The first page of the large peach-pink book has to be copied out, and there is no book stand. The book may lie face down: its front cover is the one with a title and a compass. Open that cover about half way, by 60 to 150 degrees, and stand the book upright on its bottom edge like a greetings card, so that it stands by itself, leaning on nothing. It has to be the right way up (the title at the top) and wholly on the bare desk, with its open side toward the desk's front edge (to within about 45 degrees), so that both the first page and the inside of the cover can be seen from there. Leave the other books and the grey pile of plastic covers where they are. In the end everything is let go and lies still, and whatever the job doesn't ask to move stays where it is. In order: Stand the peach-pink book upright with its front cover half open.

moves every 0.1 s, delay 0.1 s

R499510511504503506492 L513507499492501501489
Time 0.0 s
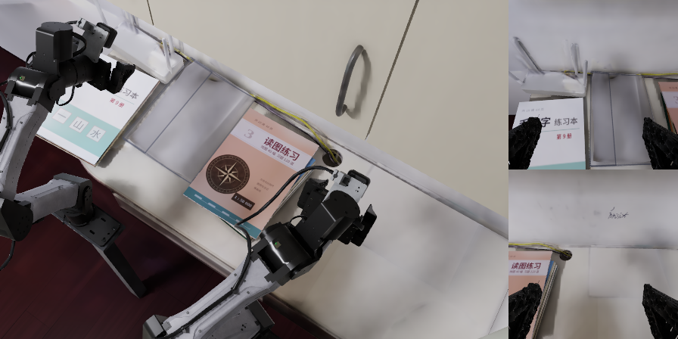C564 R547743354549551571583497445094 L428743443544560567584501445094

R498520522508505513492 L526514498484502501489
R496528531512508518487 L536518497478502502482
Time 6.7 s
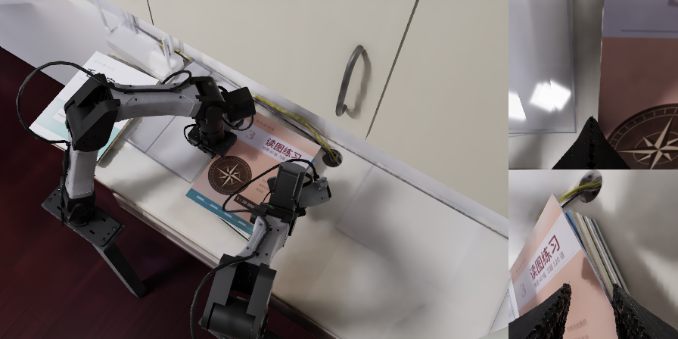C564 R523801386523572565531558425040 L479805412496600499584503446000

R500502498 L510501503501500496500
L509501502501500496500
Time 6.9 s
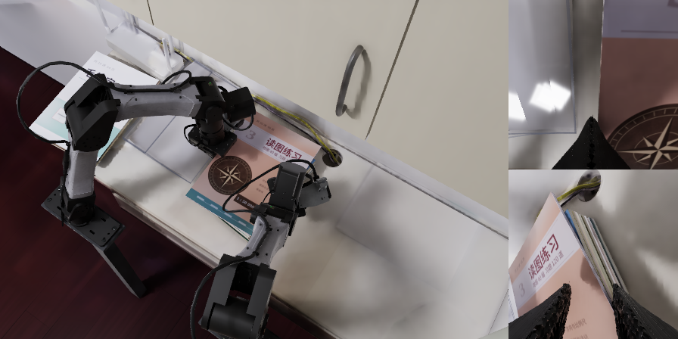C564 R523801386523573565531558424040 L480805412496600499584503446000

L507501502500500497500
L506501501
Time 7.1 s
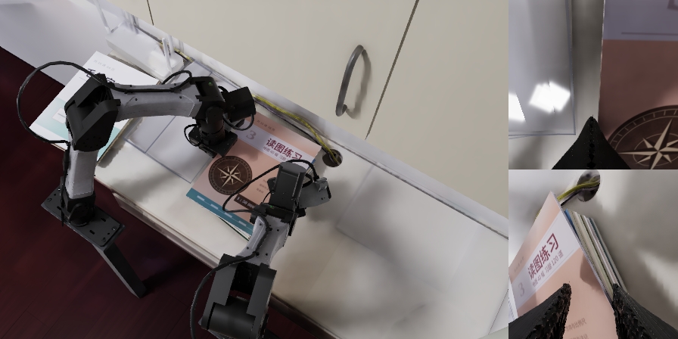C564 R523801386523573565531558424040 L480805412497600499584503446000

L505500500
L505500500
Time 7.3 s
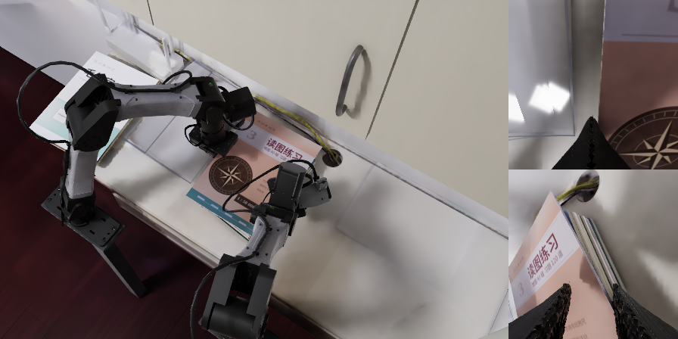C564 R523802385523573564531557424040 L480805412497600500584502446000

L504500500
L504500500
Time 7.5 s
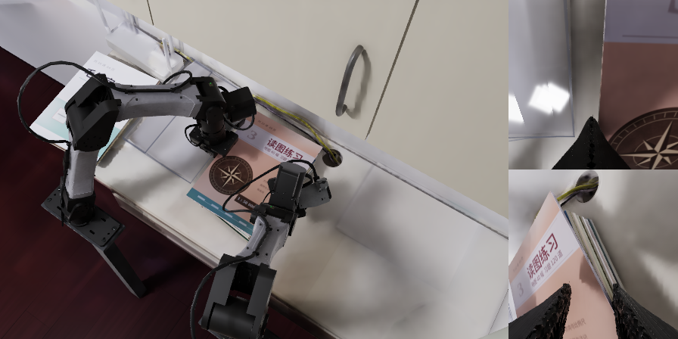C564 R523802385524573564530557424040 L481805412497600500584502446000

L503499500
L503499500
L503499500
L503499500
L503499500
L503499500
L503499500
L503499500
L503499500
R497500501 L504499499
R496500502500499500500 L505499498500500498500
R496500502 L506499498
R496500502500498500500 L506499498
R495497503502498500500 L505499498
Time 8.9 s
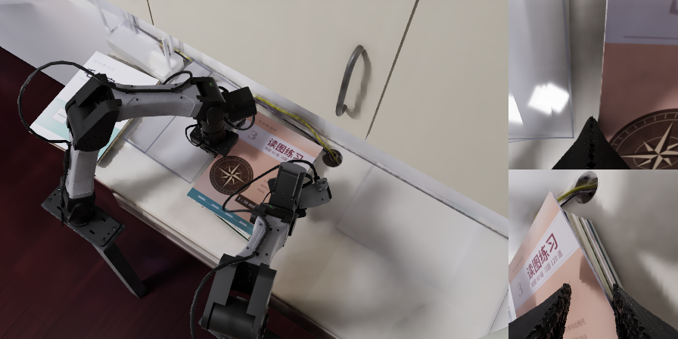C564 R523802385524573564530557424040 L481805412497600500584502446000

R495493503503498500500 L505499498
R494487504505498499500 L505499498
R493480504507497498500 L505499497
R491477505508496499500 L505498498
